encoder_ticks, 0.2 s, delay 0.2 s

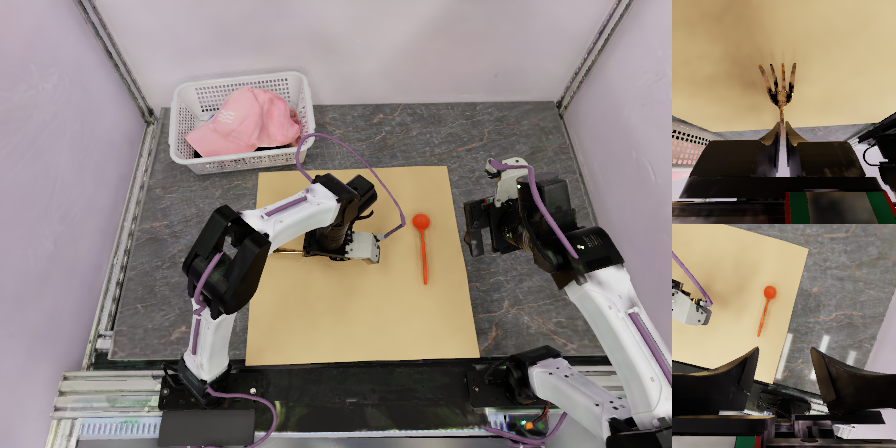R joints 14 56 57 -48 0 0, 251 -234 211, 67 19 -72, 28 -96 1, 81. L joints -42 116 86 -64 -8 54, 286 113 55, 3 15 -99, -99 12 -1, 6. Camera -140 38 963, 48 2 -88, -1 -100 -2
2212,2690,2701,1507,2045,2043,81,1566,3373,3028,1319,1956,2668,6

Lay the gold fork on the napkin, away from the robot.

2212,2690,2701,1507,2045,2043,82,1655,3436,3135,1232,2008,2306,0
